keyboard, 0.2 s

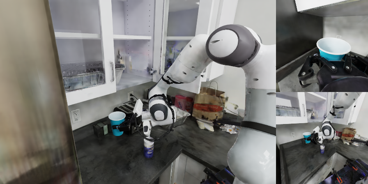R -134 438 692, -97 22 14, 14 -2 99, 81. Camera 738, 0 34 94, 100 0 0

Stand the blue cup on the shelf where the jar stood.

> d23 r34 w24 e4
